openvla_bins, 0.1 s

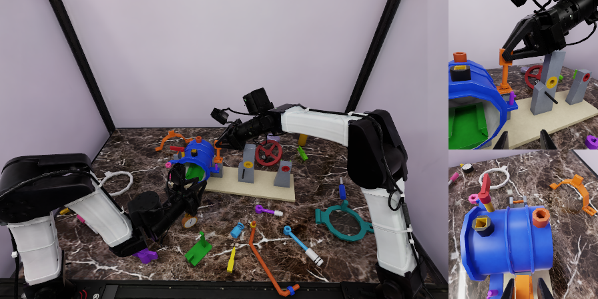R -17 -23 747, -80 32 51, 25 -59 77, 20. L -74 100 663, 58 -54 61, 80 26 -54, 30. Camera 634, -2 -76 -65

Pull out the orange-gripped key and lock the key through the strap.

128 128 128 128 128 128 0 128 128 128 128 128 128 81
